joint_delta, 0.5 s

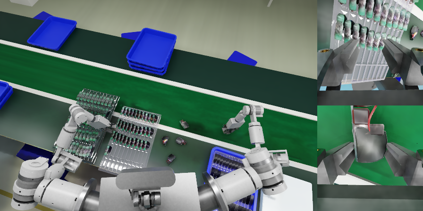R joints 108 -59 -74 -70 32 98 -10, 422 -586 30, 0 0 -100, 10 -100 0, 46. L joints 56 83 -78 -101 -44 110 -48, 410 255 190, -1 -40 -92, -2 -92 40, 38. Camera -84 -30 1399, 49 -2 -87, -5 -100 0

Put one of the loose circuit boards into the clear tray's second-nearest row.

R501471558483449529704494 L500500500500500500500501
